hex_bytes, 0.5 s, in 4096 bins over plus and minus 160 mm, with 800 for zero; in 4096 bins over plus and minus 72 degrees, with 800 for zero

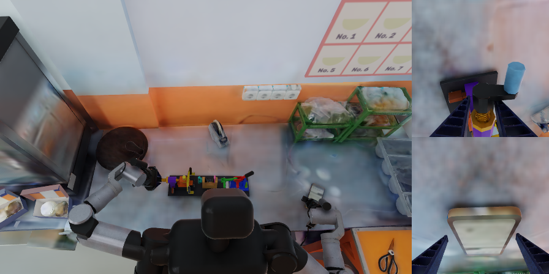R 617 1299 374, 25 88 40, -87 2 50, 90. L -247 1221 477, 22 94 26, 1 -27 96, 33. Camera 1320, 1 85 53, 100 -1 0

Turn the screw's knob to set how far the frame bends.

7F97FC8738008008001EA800800800800800800AFE
